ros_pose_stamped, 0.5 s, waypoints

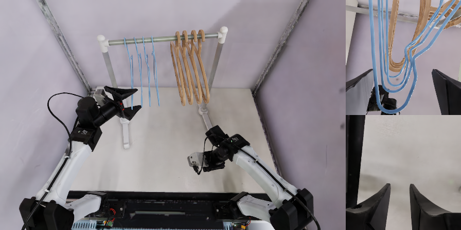R 172 -183 145, -3 34 -94, 96 28 7, 27. L 354 144 389, 79 -61 -9, 16 7 98, 83. Camera -116 -4 958, 57 0 -82, 1 -100 1
right_pose: {position: {x: 0.1719, y: -0.1832, z: 0.1448}, orientation: {x: -0.587, y: -0.791, z: -0.129, w: 0.114}}
right_gripper: {position: 0.0274}
left_pose: {position: {x: 0.3539, y: 0.1443, z: 0.3889}, orientation: {x: 0.635, y: 0.375, z: 0.249, w: 0.628}}
left_gripper: {position: 0.0827}

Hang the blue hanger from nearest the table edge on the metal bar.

right_pose: {position: {x: 0.1717, y: -0.1830, z: 0.1448}, orientation: {x: -0.587, y: -0.791, z: -0.129, w: 0.114}}
right_gripper: {position: 0.0279}
left_pose: {position: {x: 0.3075, y: 0.1778, z: 0.3799}, orientation: {x: 0.660, y: 0.336, z: 0.255, w: 0.621}}
left_gripper: {position: 0.0837}
